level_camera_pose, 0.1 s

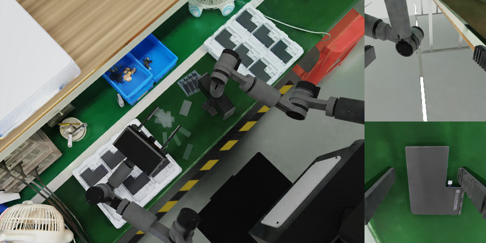R 122 1145 352, 5 100 2, -58 1 81, 55. L -49 936 247, 64 -26 72, -76 -7 65, 86. Camera 1187, 0 97 25, 100 0 0
R531786338505600502442501581055 L488734312564474572424493565086

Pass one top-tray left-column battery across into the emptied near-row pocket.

hold
